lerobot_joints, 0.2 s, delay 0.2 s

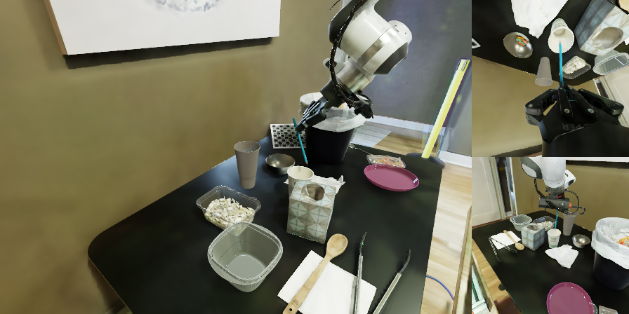R joints 0 3 -9 -138 75 151 -112, 569 -43 275, 52 38 -76, -59 81 0, 6. Camera 213 603 552, 63 -62 -47, -72 -69 -3
{"j1.pos": -0.1, "j2.pos": 3.1, "j3.pos": -9.2, "j4.pos": -138.2, "j5.pos": 75.3, "j6.pos": 151.5, "j7.pos": -111.9, "grip.pos": 7}

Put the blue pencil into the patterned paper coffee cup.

{"j1.pos": 0.5, "j2.pos": 11.1, "j3.pos": -7.7, "j4.pos": -135.5, "j5.pos": 87.0, "j6.pos": 152.9, "j7.pos": -122.5, "grip.pos": 0}
